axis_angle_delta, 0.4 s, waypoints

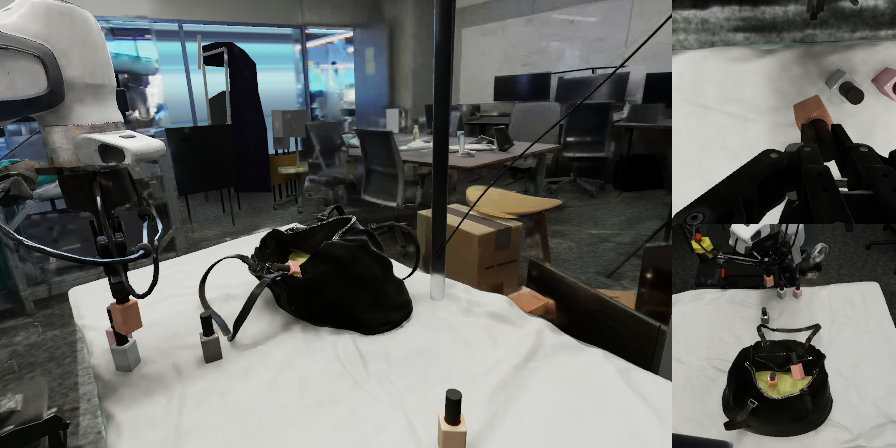R 330 108 157, -2 -2 -100, 1 100 -2, 17. Camera 322 -468 395, 51 80 -32, 83 -55 -5

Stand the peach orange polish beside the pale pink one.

position: -1.3 -1.4 -5.2; rotation: 0.56 -0.73 0.39 1.8; gripper: 0.0
